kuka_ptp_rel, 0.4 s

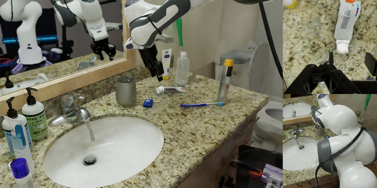R joints -26 34 -1 -89 -22 118 -66, 571 -369 87, -23 -26 -94, -76 65 0, 57. Camera 246 626 527, 33 -83 -45, -93 -37 0

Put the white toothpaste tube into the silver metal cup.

PTP_REL {A1 0.09, A2 0.04, A3 -0.11, A4 0.07, A5 0.06, A6 -0.01, A7 -0.02}
GRIP(58.0)
